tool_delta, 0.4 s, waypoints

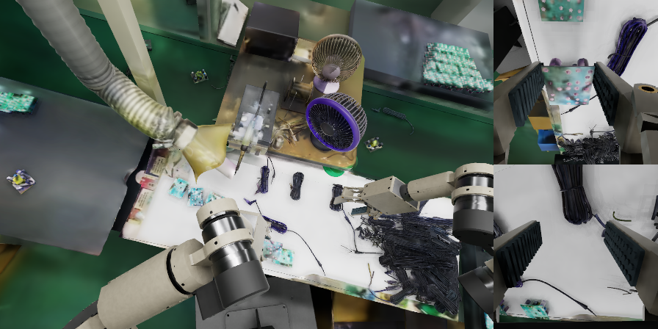R 344 645 141, -24 97 4, 86 23 -45, 53. L 107 626 30, 36 93 -9, 24 0 97, 42. Camera 703, 9 93 37, 99 -10 0

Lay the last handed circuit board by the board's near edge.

R433461489505496555501 L500500500500500500458
